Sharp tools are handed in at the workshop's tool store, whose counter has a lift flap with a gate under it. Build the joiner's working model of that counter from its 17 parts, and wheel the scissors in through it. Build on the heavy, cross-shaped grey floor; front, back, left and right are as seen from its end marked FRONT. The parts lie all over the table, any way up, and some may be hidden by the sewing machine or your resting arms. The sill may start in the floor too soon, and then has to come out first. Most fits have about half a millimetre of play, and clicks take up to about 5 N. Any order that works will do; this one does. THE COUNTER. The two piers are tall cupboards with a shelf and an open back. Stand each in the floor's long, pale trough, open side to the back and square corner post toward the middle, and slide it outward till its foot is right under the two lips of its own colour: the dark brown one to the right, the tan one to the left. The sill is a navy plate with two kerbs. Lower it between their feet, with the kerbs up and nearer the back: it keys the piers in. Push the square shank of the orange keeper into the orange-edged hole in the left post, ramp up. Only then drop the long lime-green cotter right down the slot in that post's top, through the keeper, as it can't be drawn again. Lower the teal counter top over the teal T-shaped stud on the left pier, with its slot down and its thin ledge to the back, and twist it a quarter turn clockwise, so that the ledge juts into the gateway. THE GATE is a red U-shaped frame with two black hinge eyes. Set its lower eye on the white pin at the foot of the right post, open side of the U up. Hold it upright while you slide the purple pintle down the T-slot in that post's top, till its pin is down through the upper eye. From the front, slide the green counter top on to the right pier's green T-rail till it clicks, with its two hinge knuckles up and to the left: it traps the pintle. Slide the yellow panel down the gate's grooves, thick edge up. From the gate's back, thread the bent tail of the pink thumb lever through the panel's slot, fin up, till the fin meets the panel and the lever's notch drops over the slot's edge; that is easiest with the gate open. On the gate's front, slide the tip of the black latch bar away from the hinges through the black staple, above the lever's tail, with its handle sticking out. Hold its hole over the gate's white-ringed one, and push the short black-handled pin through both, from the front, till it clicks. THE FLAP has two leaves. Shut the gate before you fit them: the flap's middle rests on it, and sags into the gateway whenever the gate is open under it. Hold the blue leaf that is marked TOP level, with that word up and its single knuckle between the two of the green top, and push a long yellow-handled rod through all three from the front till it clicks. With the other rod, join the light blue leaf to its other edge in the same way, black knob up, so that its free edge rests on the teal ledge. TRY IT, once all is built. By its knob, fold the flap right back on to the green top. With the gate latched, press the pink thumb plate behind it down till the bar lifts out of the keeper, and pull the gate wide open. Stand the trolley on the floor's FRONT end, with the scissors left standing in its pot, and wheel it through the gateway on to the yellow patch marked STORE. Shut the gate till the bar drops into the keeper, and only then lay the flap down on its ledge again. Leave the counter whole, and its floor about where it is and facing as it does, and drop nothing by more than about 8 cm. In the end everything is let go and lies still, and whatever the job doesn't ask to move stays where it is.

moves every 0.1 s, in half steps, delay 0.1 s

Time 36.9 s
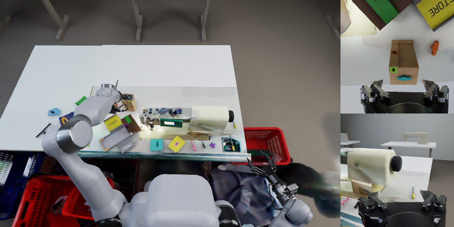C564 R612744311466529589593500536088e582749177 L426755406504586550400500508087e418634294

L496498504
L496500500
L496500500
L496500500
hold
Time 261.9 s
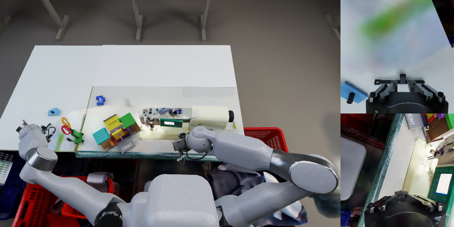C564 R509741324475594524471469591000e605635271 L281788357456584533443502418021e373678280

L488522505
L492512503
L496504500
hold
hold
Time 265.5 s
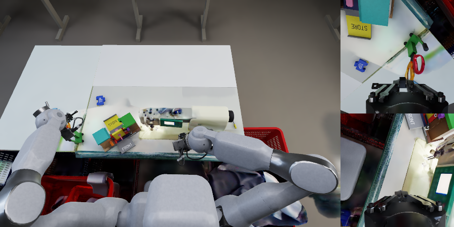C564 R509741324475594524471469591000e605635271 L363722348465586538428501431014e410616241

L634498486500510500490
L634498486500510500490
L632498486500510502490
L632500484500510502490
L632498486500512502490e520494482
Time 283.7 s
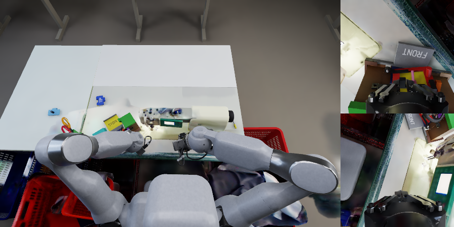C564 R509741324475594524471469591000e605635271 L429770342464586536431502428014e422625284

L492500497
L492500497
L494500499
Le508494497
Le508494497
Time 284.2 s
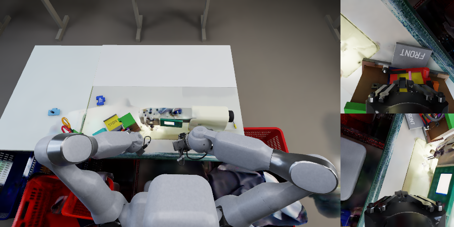C564 R509741324475594524471469591000e605635271 L428770341464586535432501427014e422625284

L496498500
L498496500
L498496500
hold
hold
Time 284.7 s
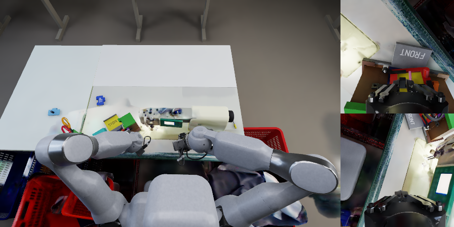C564 R509741324475594524471469591000e605635271 L428770341464586535432501427014e423625284

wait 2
L498500502
L496500502502498500490
L494500501502502500490
L492500499502506500490
L490500497500508500490
L490502497500508500490
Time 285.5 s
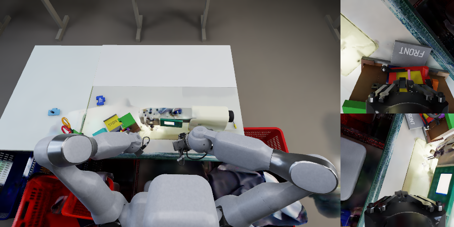C564 R509741324475594524471469591000e605635271 L426770342464586537430502428014e422624283

L490500499500510500490
L490500497500510500490
L492500497500506500490
L492502499500508500490
L492500503500512500490
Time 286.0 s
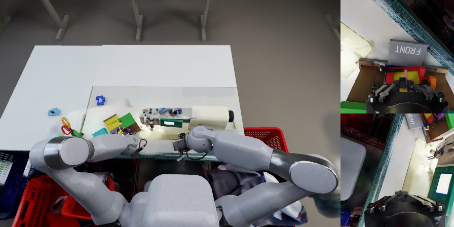C564 R509741324475594524471469591000e605635271 L424770341467586540425502434014e421623281

L492500499500508500490
L494500499500508500490
L494500501500512500490
L492500501500508500490
L490500503502508500490
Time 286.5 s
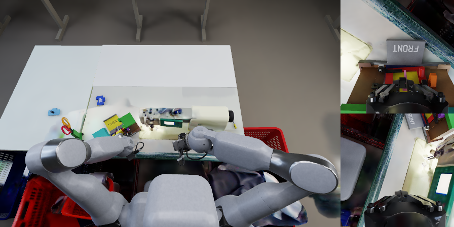C564 R509741324475594524471469591000e605635271 L423770341471586542419502441014e420622279

L489498507502510500490
L489496509502508502490
L500500500500500500490
L500500500500500500490
hold
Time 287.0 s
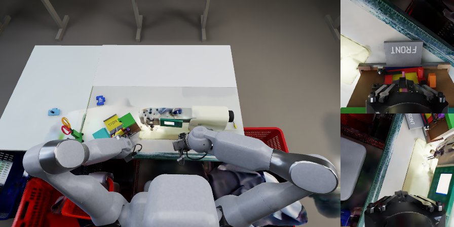C564 R509741324475594524471469591000e605635271 L423771341474586543416502445014e419622278

hold
hold
L502496502500498500490
L502492502500494500490
L504490502500494500490
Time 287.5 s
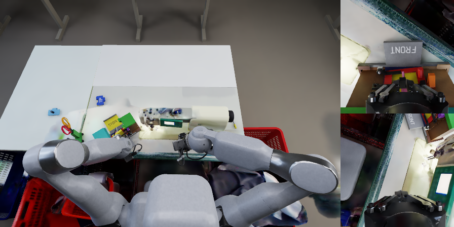C564 R509741324475594524471469591000e605635271 L422771341473587542417501444014e419622277

L504490504500496500490
L502488504
L502490504
L499492506
L497496508502504500490
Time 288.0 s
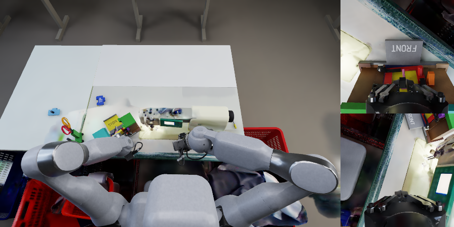C564 R509741324475594524471469591000e605635271 L423769341472587541418501442014e419621276

L493496511502508502490
L493500509502508500490
L493502507e486506499
L495504506
L496508504
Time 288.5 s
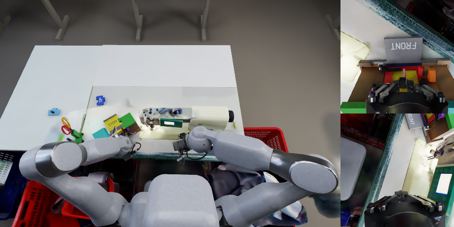C564 R509741324475594524471469591000e605635271 L422769342474586543416502446014e418621276

L498508502
L498510496
L500506498
L500506498
L500506496
L500506496
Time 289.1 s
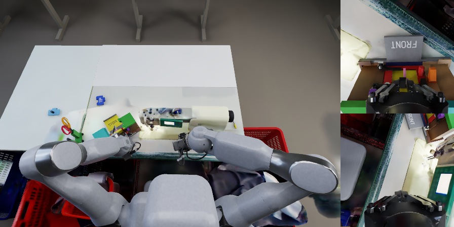C564 R509741324475594524471469591000e605635271 L421769343474586544416502446014e418622276

L500504498
hold
hold
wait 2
L496502498
L494502495
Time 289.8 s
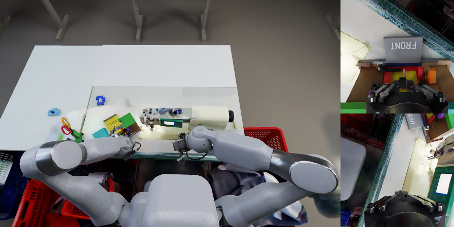C564 R509741324475594524471469591000e605635271 L421770343474586544416502446014e418622277

L493502493500500502490
L491502491
L491502491
L491500491498498500490
L491498493
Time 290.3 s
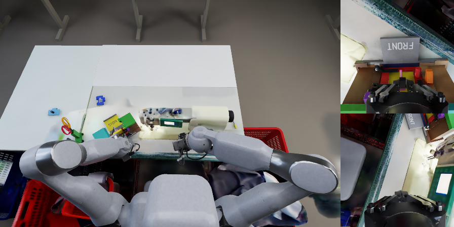C564 R509741324475594524471469591000e605635271 L419771341474586543416501446014e417622276

L490496495
L490496497
L492496495502498500490
L492496495
L492498495500498502490
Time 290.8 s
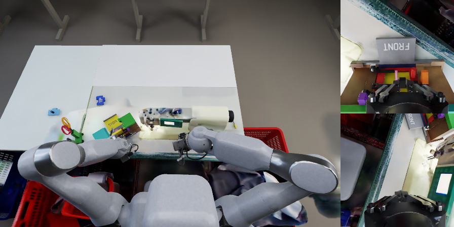C564 R509741324475594524471469591000e605635271 L417771340473586543416501445014e417622276

L492500497
L494502499498498504490
L494504497495498506490
hold
hold
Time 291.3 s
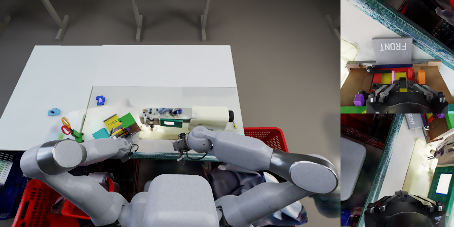C564 R509741324475594524471469591000e605635271 L416771339470586541417498444014e418622277

hold
hold
L500500500500500500514
L500500500500500500511
L500500500500500500509
hold
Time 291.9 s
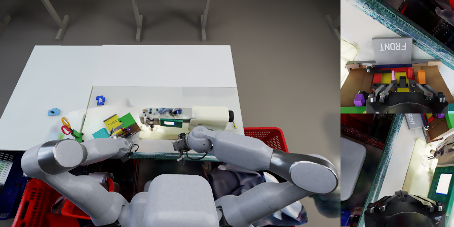C564 R509741324475594524471469591000e605635271 L416771339470586541417497444023e418622277

hold
hold
R515470491500498500523 L505488492
R529442485500498500523 L509474487
R549480496514482497518e529492428 L511450489507496485500
R562536506525466490505e531506445 L511434491515492471500
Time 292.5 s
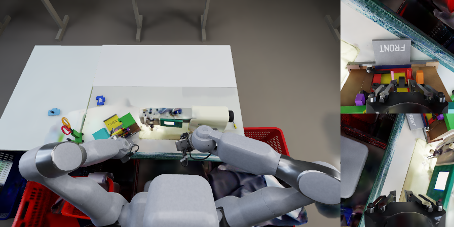C564 R513735323474593525467468589020e608635265 L417769337471587540417499444023e417621271

R562566498526460484500 L501424492518488459500
R546564498526458484500 L501422492518486453500
R541560496524460484500 L494416495519482447500
R539558495524464484500 L497414494515484445500
R536556497522466484500 L492408497513482443500
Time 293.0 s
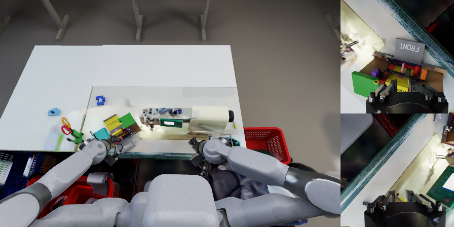C564 R527749325476589539434455560022e615639257 L420751334502587549430536438023e401621236

R535556495520466484500 L492404499511482441500
R534554497520468482500 L490420501508486451500
R535556495520470482500e507514513 L488436503505488462500
R534556497520470482500e502512518 L492464503504494480500
R534556497518470482500 L492486503
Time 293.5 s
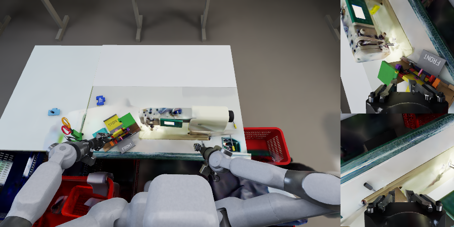C564 R536762326476583551413459526022e616641259 L420733333532578555459563434023e397628213

R536554497518470478500
R538556497520472476500
R539558495520472476500 Le487516489
R539560493518472476500e492530562 Le485518489
R540560500518472474500e501546560
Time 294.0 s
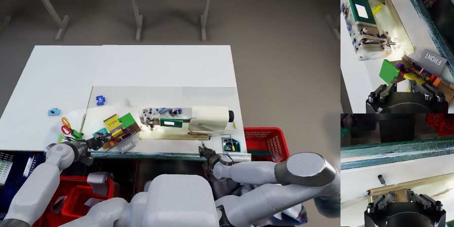C564 R544775327477576561403477492022e611642271 L419732333532577555460564434023e396629212

R542560502519474472500
R536550499514478475500
R528542497510484481500e518550524
R516522499507492491500e533538495
R506508501 Le490510495
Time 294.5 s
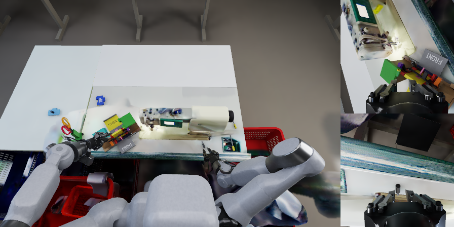C564 R553787328479571568404500471022e610652284 L419732333532577556460564434023e395630211

Le490510495
hold
hold
hold
R500504504
R499510510
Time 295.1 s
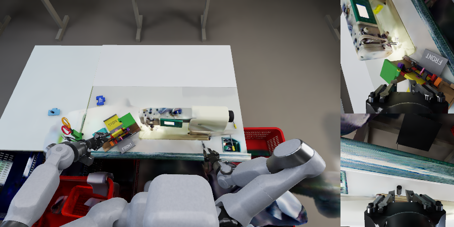C564 R553787328479570568404500471022e612654284 L419732333532577556460564434023e394631210

R497514516e538534475
R496516518e549544466
R499512516
R497510512
R499506506e522520482
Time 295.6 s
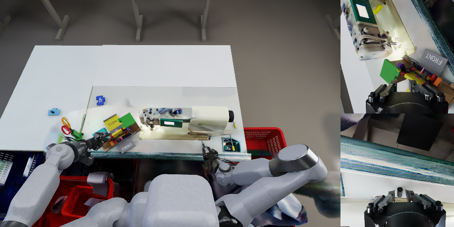C564 R552791331479570568404500471022e618661281 L419732333532577556460564434023e394631210

Re522516478
hold
hold
hold
R500500500498500500477
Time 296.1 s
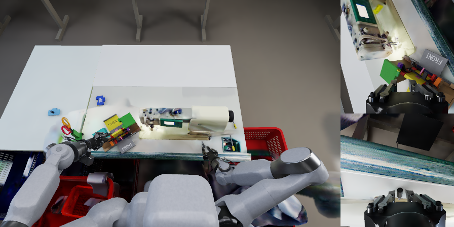C564 R552791332479570568404500471022e620663279 L419732333532577556460564434023e394631210

R500500500498500500477
R498500500500500500487e516514483
R498500500500500500490e515514485
R498500498500502500490
R498500500500500500490
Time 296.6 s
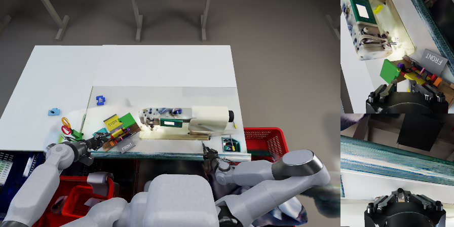C564 R552791332480571568404500471011e622664277 L419732333532577556460564434023e394631210

hold
hold
R502482500
R502466500
R458464502499496508490
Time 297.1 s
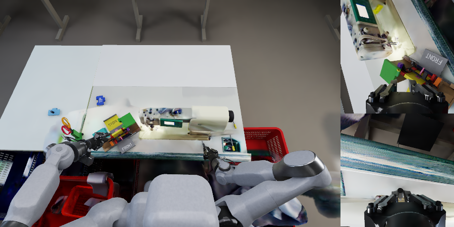C564 R552789332480571568404500471011e622664276 L419732333532577556460564434023e394631210

R417470503497494516490e506514501
R385476504494492520490e498530526
R377482503494490522490
R373484503492488523490
R375484503492490523490
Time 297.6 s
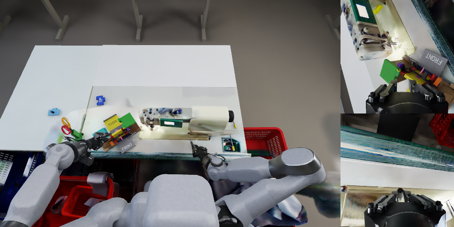C564 R529783333466570563407485466011e620666281 L419732333532577556460564434023e394631210

R375482507494490522490
R375486505492490521490
R377484507492490521490e463542557
R375484507492490521490e463546553
R377484507490490521490
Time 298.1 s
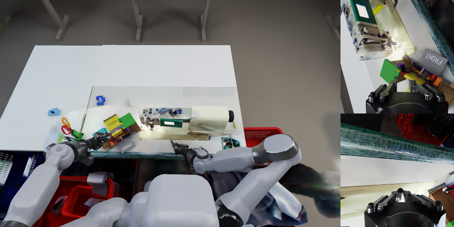C564 R498779334447566554415464460011e609673297 L419732333532577556460564434023e394631210

R377484507490490521490
R377482509490492519490
R377484507490492519490
R377482509490490521490e444548541
R381486509490490519490e444550537
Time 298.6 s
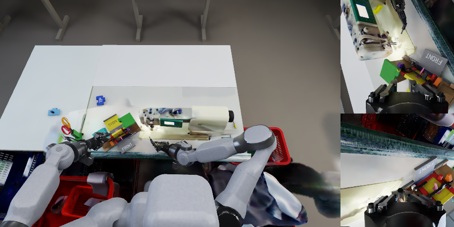C564 R466774334431560542427446458011e594682310 L419732333532577556460564434023e394631210

R381484511490490519490
R377484509488490519490
R402490519491494515490
R423494525495496512490
R457500526
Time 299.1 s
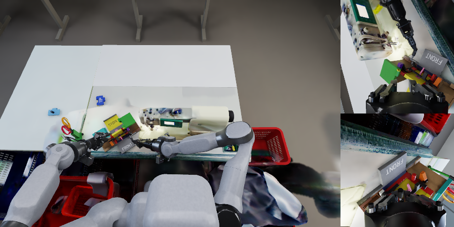C564 R437771336420551530440432458011e580692318 L419732333532577556460564434023e394631210

R478502524
R493502515
R498500504
hold
hold
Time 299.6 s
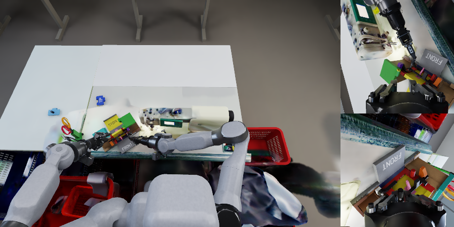C564 R433771340419550530441431458011e576694320 L419732333532577556460564434023e394631210

hold
R498500496
R498498500
R496498504
R495500506
R493500507
R495498506
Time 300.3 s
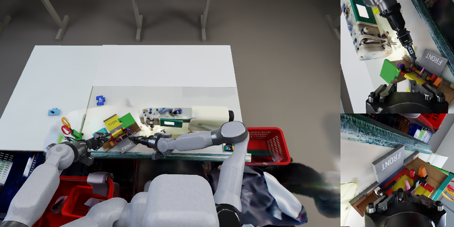C564 R432771340419550530442431458011e576695320 L419732333532577556460564434023e394631210

R495496506
R498496504
R497494506
R495494508
R495494510
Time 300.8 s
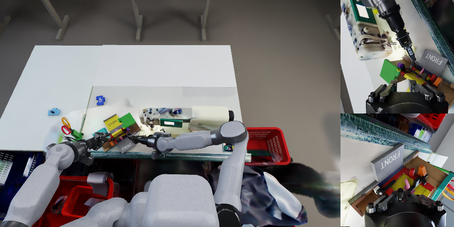C564 R432770341419550530442430458011e575695320 L419732333532577556460564434023e394631210

R495496512
R495496512
R493498511
R493498511
R493498509
